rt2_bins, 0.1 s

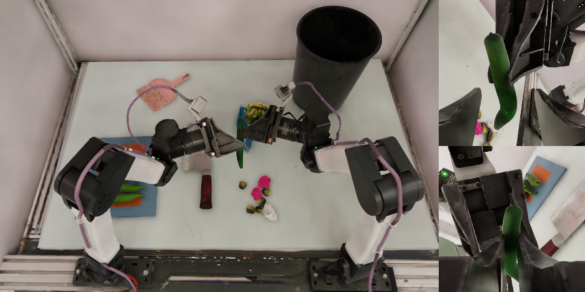R 335 -32 181, 29 96 -2, 49 -17 -85, 12. L 309 -20 169, 33 -95 1, -58 -19 79, 59. Camera -174 6 968, 51 3 -86, 2 -100 -2

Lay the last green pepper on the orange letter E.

0 128 128 128 128 128 128 255 128 128 128 128 128 128 72
